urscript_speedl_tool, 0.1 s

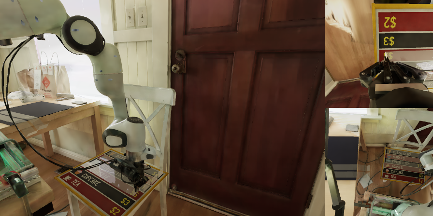R -123 581 623, -3 100 -2, -82 -1 57, 2. Camera 325, 0 29 96, 100 1 0

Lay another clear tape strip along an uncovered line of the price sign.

speedl(in_tool([0.000, -0.030, 0.005, 0.00, -0.01, 0.03]), a=5)
rq_move(255)
